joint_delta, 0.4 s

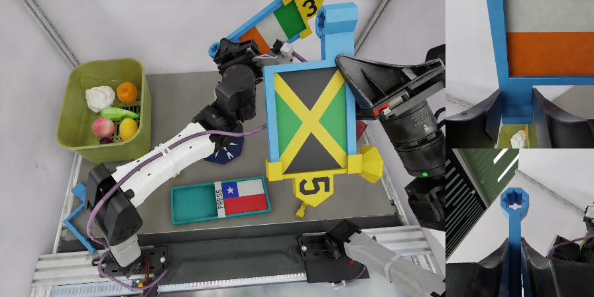R joints 29 45 70 4 -3 71, 203 -150 583, 74 48 48, 56 -4 -83, 14. L joints -52 108 99 20 -45 63, 441 -19 418, 98 -12 13, 4 -58 -81, 38. Camera -33 32 816, 45 -3 -89, -7 -100 -1

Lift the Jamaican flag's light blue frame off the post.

R479506461561492551486 L461546513495356672462
